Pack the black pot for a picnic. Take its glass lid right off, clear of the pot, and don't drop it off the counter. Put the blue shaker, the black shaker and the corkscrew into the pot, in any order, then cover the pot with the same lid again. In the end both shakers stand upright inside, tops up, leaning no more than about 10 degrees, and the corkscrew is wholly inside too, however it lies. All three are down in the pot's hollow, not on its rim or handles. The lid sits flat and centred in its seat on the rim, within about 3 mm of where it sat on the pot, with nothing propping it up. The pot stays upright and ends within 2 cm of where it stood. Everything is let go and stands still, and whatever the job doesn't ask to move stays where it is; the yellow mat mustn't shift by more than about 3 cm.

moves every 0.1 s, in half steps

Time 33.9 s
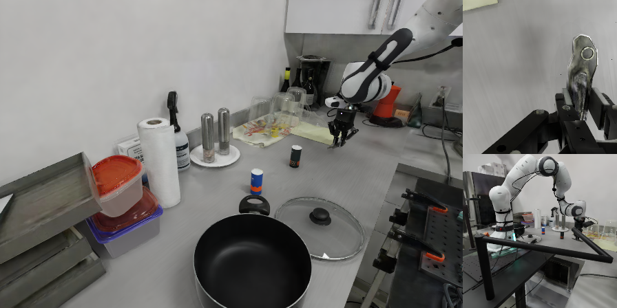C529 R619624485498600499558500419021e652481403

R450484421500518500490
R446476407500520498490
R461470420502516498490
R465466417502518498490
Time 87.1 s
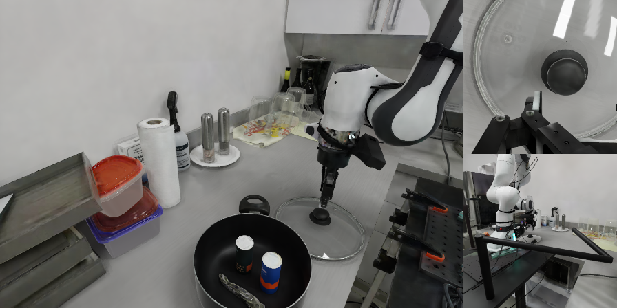C529 R566613378500600500463500407070e622453357

R510488503
R510488503
R508490503
R506492499
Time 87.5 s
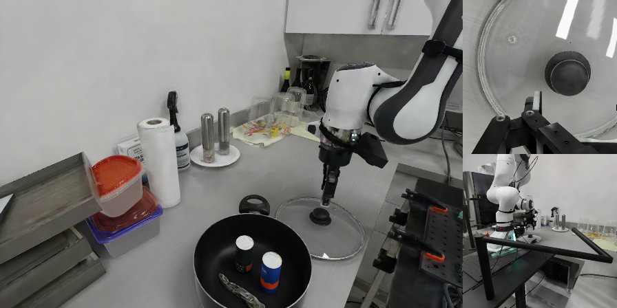C529 R567612378500600500465500406070e623452356

R502496498
R500498496
R498500496
R496502498
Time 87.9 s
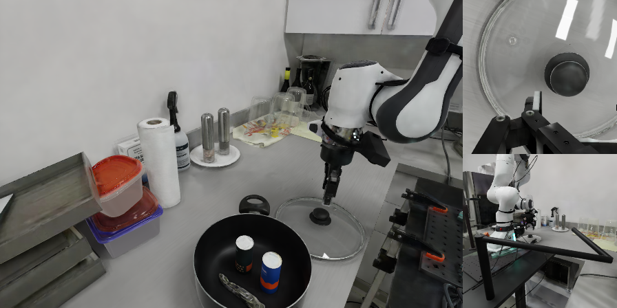C529 R567612378500600500465500406070e624452356

R496502500
hold
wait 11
R498522500
R498540500
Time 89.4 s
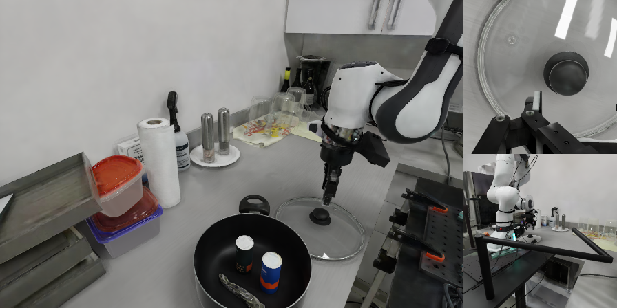C529 R567612378499600500465499406070e623452356

R498562500
R498578500
R496578498
R494572499
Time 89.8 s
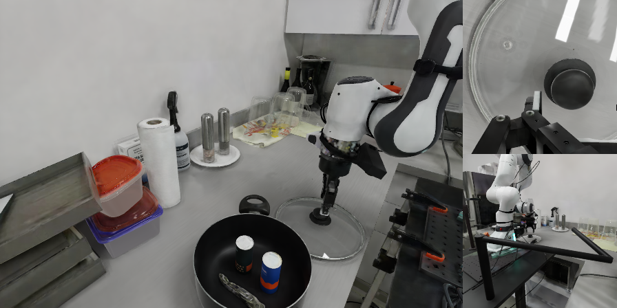C529 R567621378499600499465498406070e617457361

R494554501
R494540503
R494526503
R496516502
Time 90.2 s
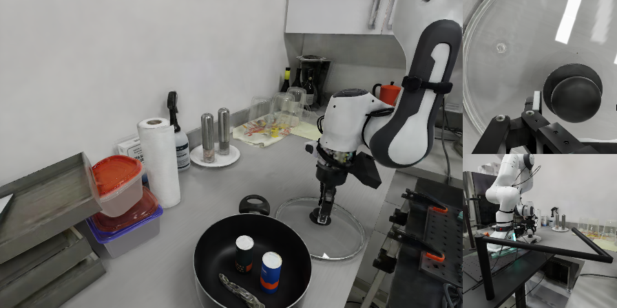C529 R567627378499600498465498406070e611462363

R498510502
R500508502
R500506500
R500506500
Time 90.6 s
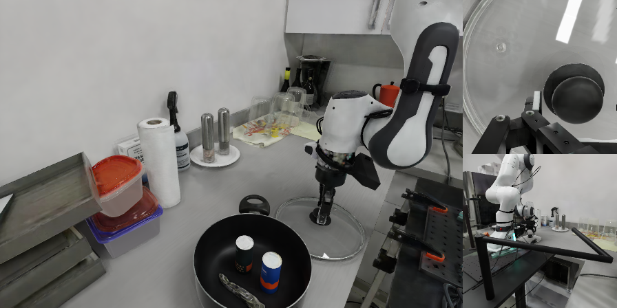C529 R567627378499600498465498406070e610462363

R500506500
R500506500
R500504500504502500460
R500504500502502500460
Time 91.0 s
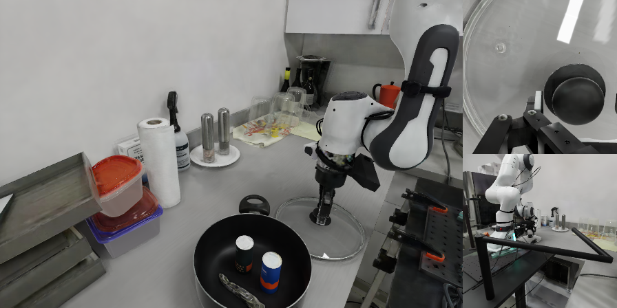C529 R567628378499600500465500406063e609463363

R500502500502502500460
R500500500500500500460
R500500500500500500460
R500500500500500500460
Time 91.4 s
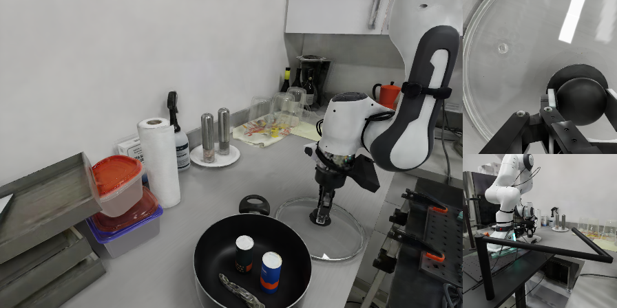C529 R566628378499600500464500407046e608463362

R500500500500500500460
R500500500500500500460
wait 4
R500486500
R500474500
R500444500
R502412500
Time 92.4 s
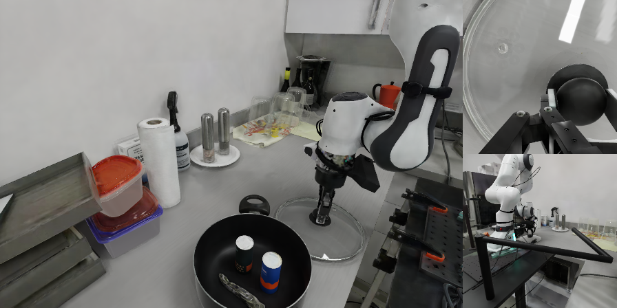C529 R566627378499600500464500407046e610462362

R502402502
R507400505
R517420504
R522442500
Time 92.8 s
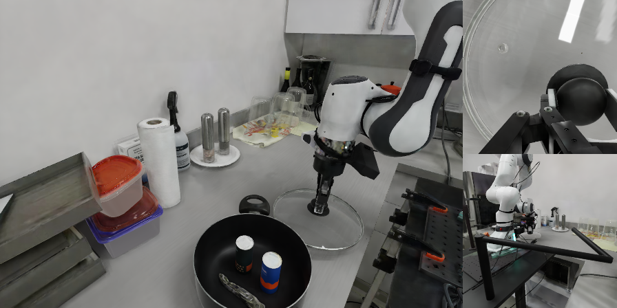C529 R564619378499600500463500407046e616457360

R524460496
R520470496
R516472496
R510472501
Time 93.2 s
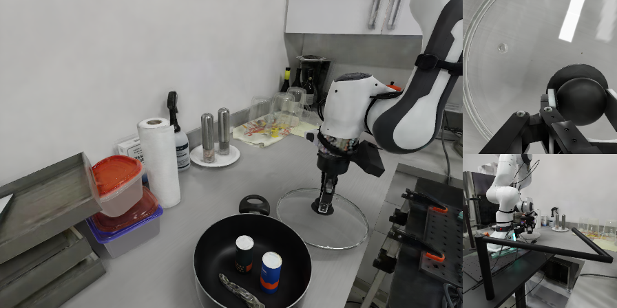C529 R566617377500600499464499407046e619455359

R504474504
R501480506
R498488504
R498496500
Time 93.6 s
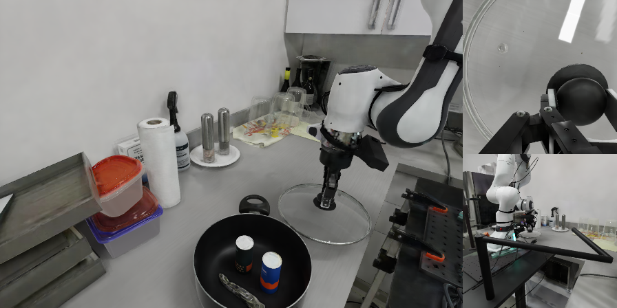C529 R567614378499600501464500407046e622453357

R496504500
R496506498
R496506500
R496506500
R496488500
R496470500
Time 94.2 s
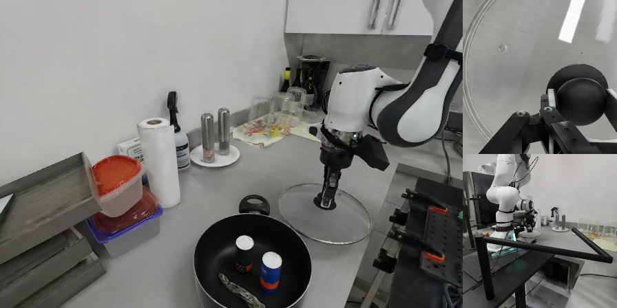C529 R567613378499600500464500407046e623452356

R494424499
R492380499
R470360481
R450354463
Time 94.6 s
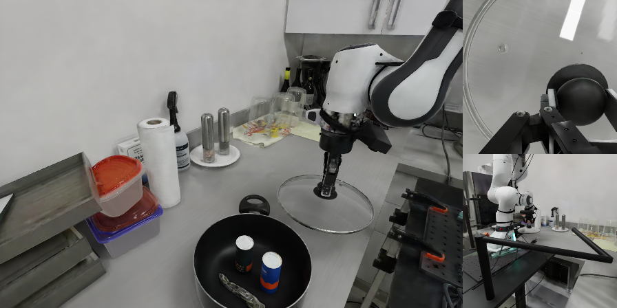C529 R564601376500600498464498407046e631448349

R436392446506498501490
R425432439
R419468436
R433490453
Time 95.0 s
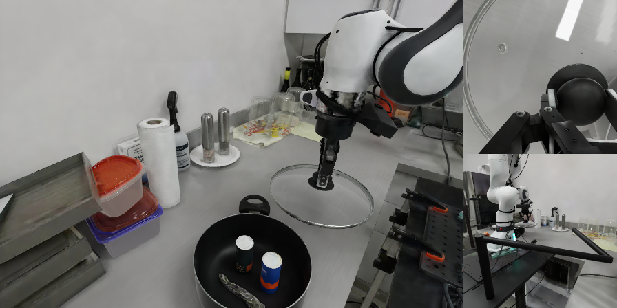C529 R556589367499600501466500406046e637445339

R429502455
R421512456
R410518449
R419518456
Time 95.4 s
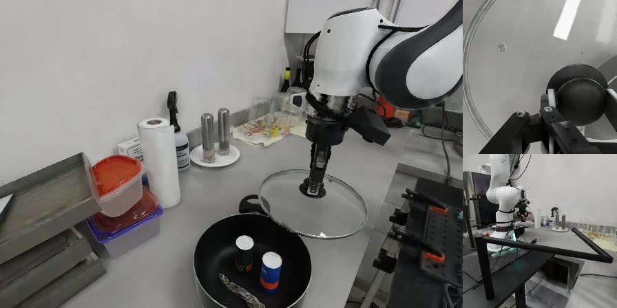C529 R548590360499600501466500406046e633446341

R417520452
R412520451
R406520445
R419518456
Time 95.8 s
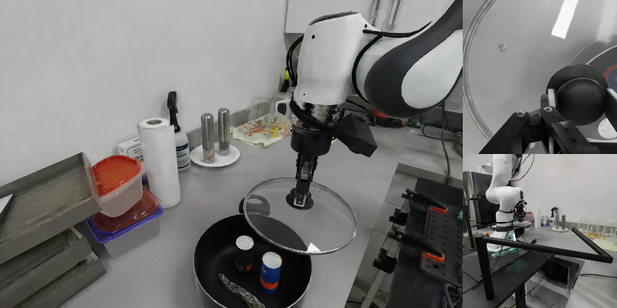C529 R539592352499600500466500406046e626448344

R417520452
R415522453
R408524445
R419522456
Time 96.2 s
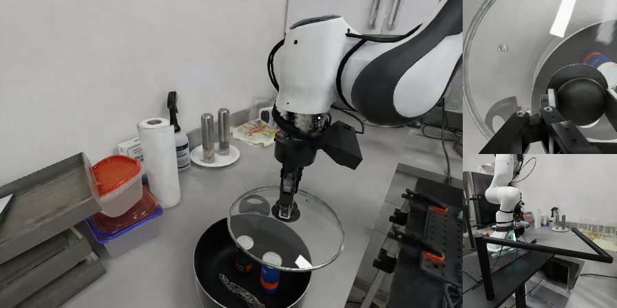C529 R530593344499600500466500406046e619452346

R423524458
R428526465
R433526471
R437526474
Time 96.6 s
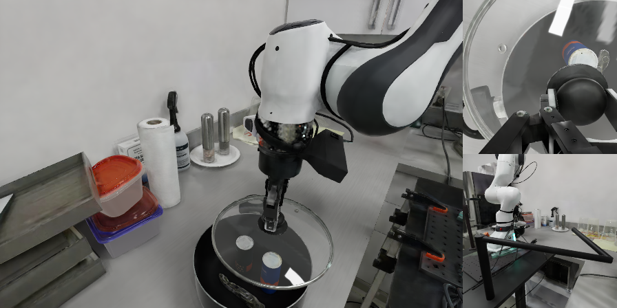C529 R522595338499600499466499406046e613455347

R444526480
R450524485
R457526492
R463526496
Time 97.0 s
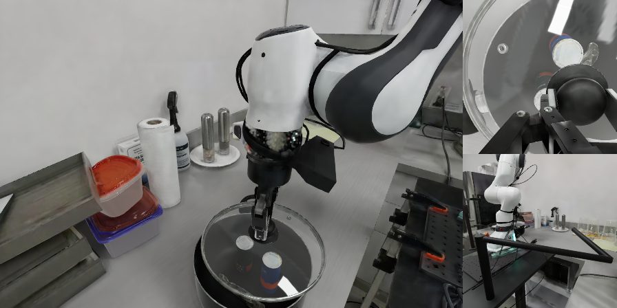C529 R518596334499600498466498406046e609458347

R468526497
R470526497
R470526497
R472524499
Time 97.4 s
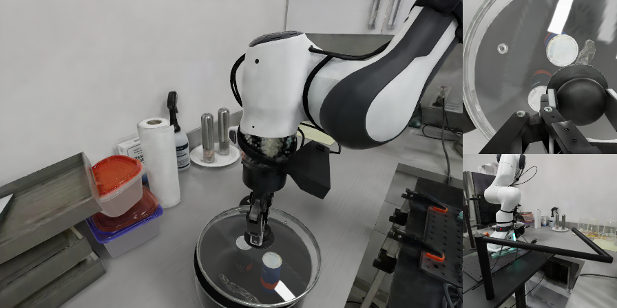C529 R516598333499600498466498406046e607459347

R476520502
R479518506
R481516508
R483514508504504500490
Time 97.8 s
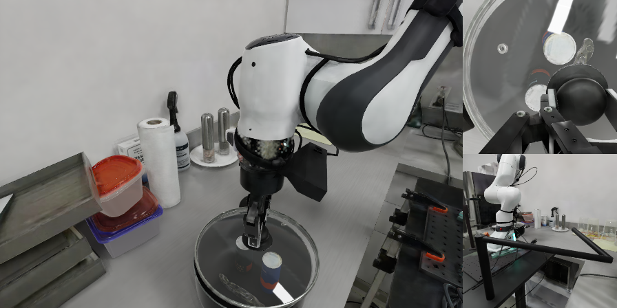C529 R515599333499600498466498406046e606460347

R485514506
R486514503
R490510501
R494506501
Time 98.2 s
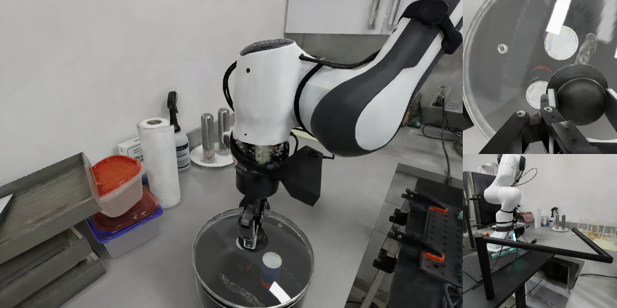C529 R513600333499600500464500407046e604462347

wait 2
R502496502
R504496502
R504496502
R506502501
R506506501
R506508501
R508512499
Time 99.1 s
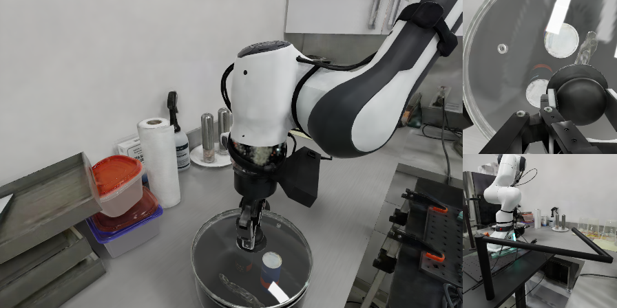C529 R512601333500600500464500407046e603462348

R508514499
R506516497
R506516497
R504516496
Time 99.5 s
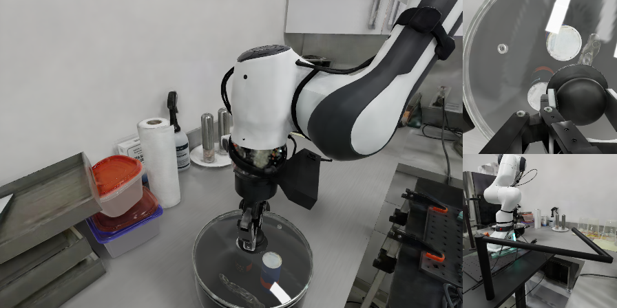C529 R513602334500600500464500407046e603463348

R502514496
R500512496
R500510496
R498508496
R498508496
R498508496
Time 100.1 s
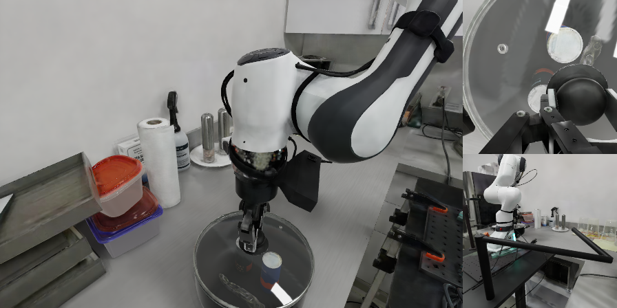C529 R513603334501600501464501407046e602463348

R500508496
R500506496
R504506498
R504504498
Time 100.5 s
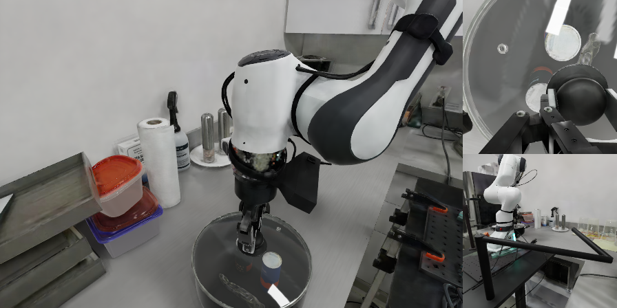C529 R513603333500600500464500407046e602463348

R504504498
R504504498
R504504498500500500520
R504504500500500500520
R506504499500500500520
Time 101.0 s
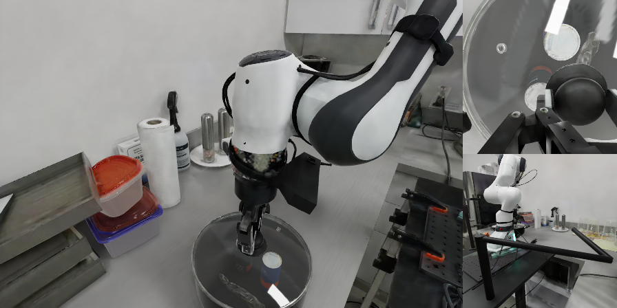C529 R513604333499600500464500407057e602463348

R506504499500500500514
R504502502500500498505
R502498504
R500498504
R500498504
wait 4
R500482500
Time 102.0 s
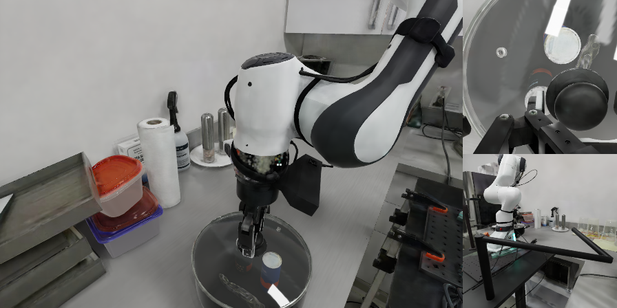C529 R513604333499600500464500407066e602463348

R500466500
R498430498500500500506
R497398494500500500506
R499398492498498500507
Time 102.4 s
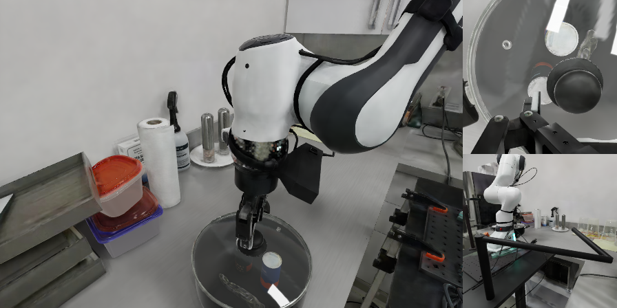C529 R512597333499600501463501407072e605460346

R503410492
R505444493
R508474495
R510494495
